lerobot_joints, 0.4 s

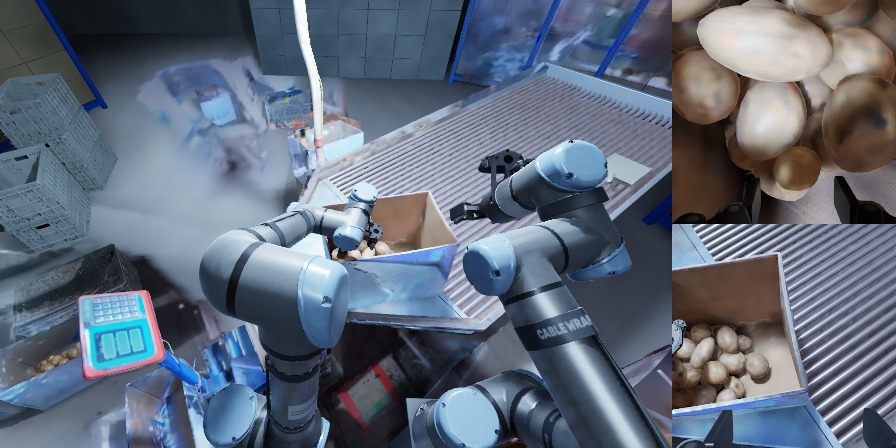R joints -71 -54 -111 -78 83 15, 377 -302 450, 47 2 -88, 2 -100 -1, 88. L joints -106 -109 -104 -55 103 88, 529 16 121, 9 20 -97, -97 25 -4, 54. Camera -114 15 973, 67 2 -74, 2 -100 -1
{"right_j1.pos": -71.4, "right_j2.pos": -53.9, "right_j3.pos": -111.0, "right_j4.pos": -77.5, "right_j5.pos": 82.6, "right_j6.pos": 15.0, "right_grip.pos": 100, "left_j1.pos": -106.4, "left_j2.pos": -109.1, "left_j3.pos": -104.4, "left_j4.pos": -54.6, "left_j5.pos": 102.9, "left_j6.pos": 87.5, "left_grip.pos": 62}

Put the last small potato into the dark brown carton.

{"right_j1.pos": -71.4, "right_j2.pos": -53.9, "right_j3.pos": -111.0, "right_j4.pos": -77.5, "right_j5.pos": 82.6, "right_j6.pos": 15.0, "right_grip.pos": 100, "left_j1.pos": -106.3, "left_j2.pos": -109.8, "left_j3.pos": -104.9, "left_j4.pos": -53.7, "left_j5.pos": 102.8, "left_j6.pos": 87.7, "left_grip.pos": 62}
